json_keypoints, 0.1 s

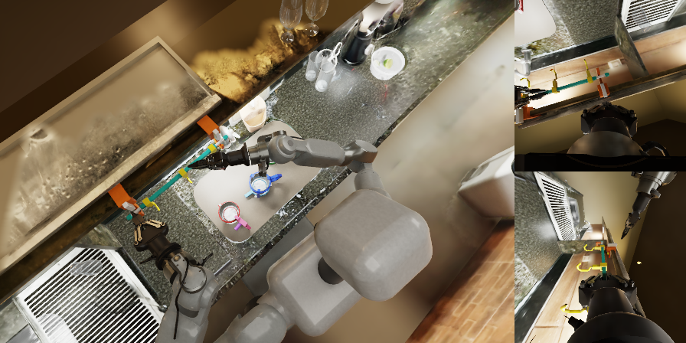R 490 125 373, 44 90 0, 0 0 100, 12. L 439 328 475, 94 16 -31, -6 95 29, 0. Camera 132 133 1272, 23 -18 -96, -62 -79 0
{"right": {"points": [437.6, 17.0, 372.7, 490.5, 124.7, 356.7, 490.4, 124.8, 388.6]}, "left": {"points": [326.0, 309.2, 511.7, 437.9, 337.4, 477.6, 439.2, 318.3, 471.8]}}

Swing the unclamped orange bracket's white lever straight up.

{"right": {"points": [439.1, 15.8, 368.4, 492.0, 123.5, 358.1, 491.9, 123.6, 378.1]}, "left": {"points": [326.0, 309.1, 511.8, 438.0, 337.3, 477.7, 439.2, 318.2, 471.9]}}
